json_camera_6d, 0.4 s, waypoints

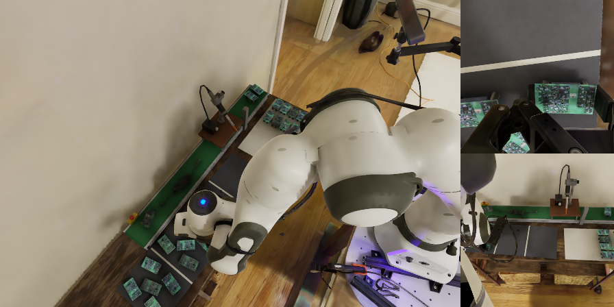R -85 312 943, -5 56 82, 71 60 -37, 63. Camera 993, 0 -51 -86
{"arm": {"position": [-0.085, 0.312, 0.943], "rotation": [0.702, -0.565, 0.433, 0.710, 0.602, -0.365], "gripper": 0.063}}

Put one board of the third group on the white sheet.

{"arm": {"position": [-0.083, 0.311, 0.940], "rotation": [0.702, -0.565, 0.434, 0.710, 0.603, -0.364], "gripper": 0.021}}
